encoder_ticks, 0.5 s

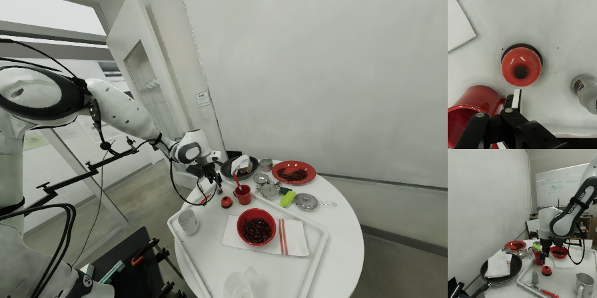R joints 15 28 -8 -121 4 150 5, 582 74 139, 4 -2 -100, -1 100 -2, 71. Camera 304 -470 592, 55 74 -38, 71 -66 -25
2224,2366,1959,669,2099,3758,2104,71

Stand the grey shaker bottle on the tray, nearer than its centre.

2250,2437,1971,797,2109,3680,2157,71
